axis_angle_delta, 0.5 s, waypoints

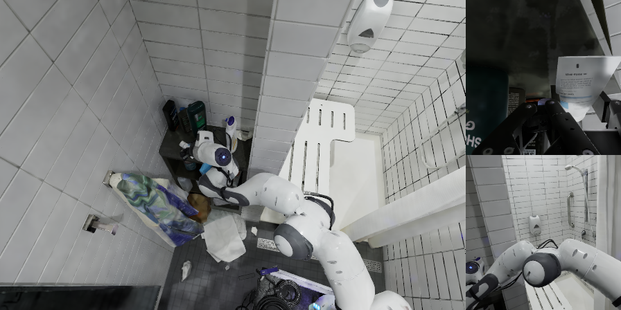R 490 795 159, 32 67 -67, -90 43 -1, 40. Camera -13 416 1217, 44 13 -89, 29 -96 1

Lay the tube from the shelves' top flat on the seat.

position: -2.9 -2.2 3.8; rotation: -0.72 0.60 -0.35 0.3; gripper: 0.1
